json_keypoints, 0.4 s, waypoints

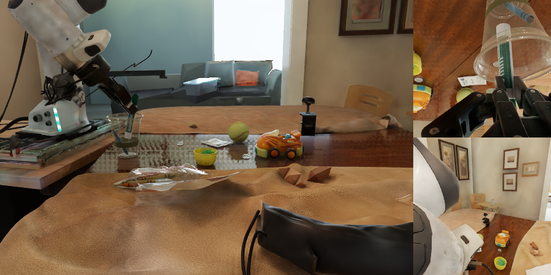R 321 -166 130, 40 53 -75, -77 64 4, 17. Camera 724 -949 273, -24 94 -25, 97 24 -1
{"arm": {"points": [273.0, -229.0, 220.1, 335.1, -177.5, 129.4, 306.6, -154.0, 130.7]}}

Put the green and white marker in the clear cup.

{"arm": {"points": [274.3, -229.0, 220.5, 333.5, -173.8, 131.3, 318.2, -160.9, 131.4]}}
